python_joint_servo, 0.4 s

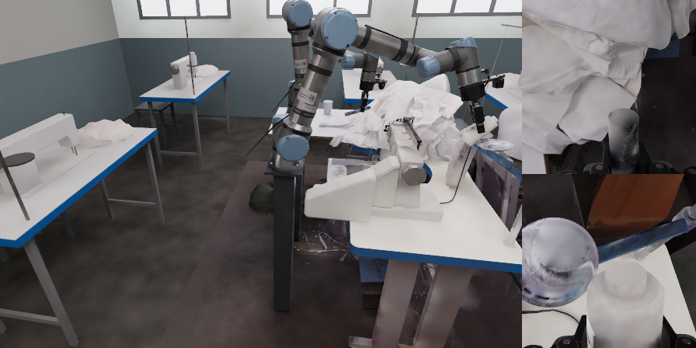R joints -75 -109 -90 -55 71 24, 709 -350 361, 33 -25 -91, -24 -95 18, 59. L joints -70 -83 -135 -54 92 23, 368 309 216, -5 3 -100, -5 -100 -2, 26. Camera 144 -1607 812, -17 86 -48, 98 18 -2
right.servo_j([-1.315, -1.902, -1.573, -0.959, 1.236, 0.417])
right.gripper.move(0.059)
left.servo_j([-1.216, -1.440, -2.357, -0.949, 1.612, 0.394])
left.gripper.move(0.026)

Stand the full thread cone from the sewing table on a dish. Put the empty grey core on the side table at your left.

right.servo_j([-1.273, -1.889, -1.582, -0.925, 1.188, 0.461])
right.gripper.move(0.020)
left.servo_j([-1.135, -1.423, -2.416, -0.926, 1.622, 0.474])
left.gripper.move(0.000)
